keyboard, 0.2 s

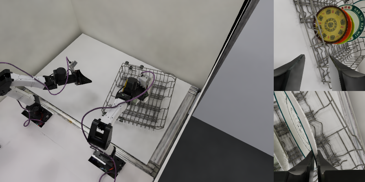R 71 1054 635, 69 51 52, 69 -24 -69, 4. L -323 1082 758, 85 27 45, 48 -74 -46, 41. Camera 1257, 0 85 53, 100 0 0

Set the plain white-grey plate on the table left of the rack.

R> d10 r21 s5 i1 q1 j4 x4 L> d13 r4 s5 k3 l1 x1
